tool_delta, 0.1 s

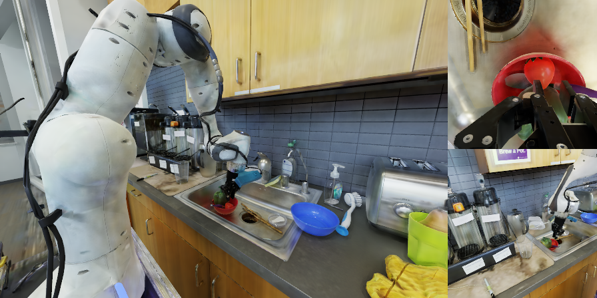R 23 392 720, -15 97 21, -78 1 -62, 25. Camera 367, 0 19 98, 100 2 0

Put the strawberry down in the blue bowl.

R500496506500500503499
